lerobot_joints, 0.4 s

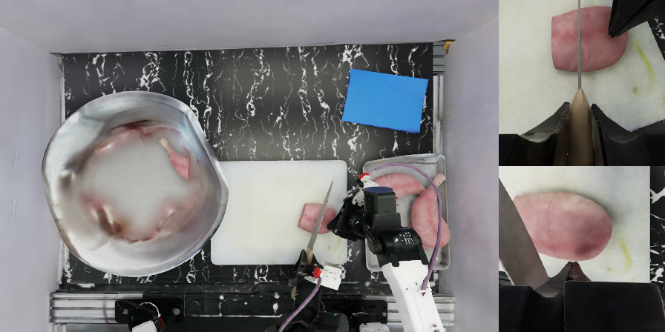R joints 5 96 66 -55 -16 24, 279 -222 71, 6 27 -96, -30 -91 -28, 0. L joints -79 120 91 -27 -46 -42, 198 -153 89, 78 -24 -58, -32 -95 -3, 20. Camera 455 0 852, -2 1 -100, 0 -100 -1
{"right_j1.pos": 4.6, "right_j2.pos": 96.5, "right_j3.pos": 65.9, "right_j4.pos": -54.6, "right_j5.pos": -16.3, "right_j6.pos": 24.3, "right_grip.pos": 0, "left_j1.pos": -78.5, "left_j2.pos": 120.0, "left_j3.pos": 90.5, "left_j4.pos": -26.6, "left_j5.pos": -45.9, "left_j6.pos": -42.5, "left_grip.pos": 23}

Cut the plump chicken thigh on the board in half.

{"right_j1.pos": 4.6, "right_j2.pos": 97.9, "right_j3.pos": 63.9, "right_j4.pos": -50.3, "right_j5.pos": -16.2, "right_j6.pos": 24.9, "right_grip.pos": 0, "left_j1.pos": -78.7, "left_j2.pos": 121.9, "left_j3.pos": 92.2, "left_j4.pos": -27.5, "left_j5.pos": -45.7, "left_j6.pos": -44.6, "left_grip.pos": 0}
